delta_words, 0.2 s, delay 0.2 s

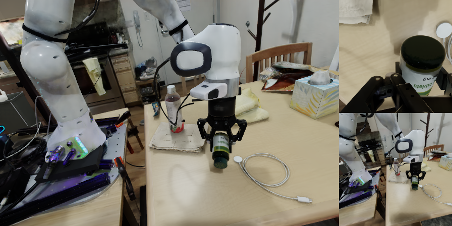R 93 400 407, -9 97 -24, 97 3 -25, 49. Camera 480, -9 52 85, 99 17 0

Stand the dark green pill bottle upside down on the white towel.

R left 24 up 15 away 19 tipaway 20 ccw 8 tipright 5 close 40
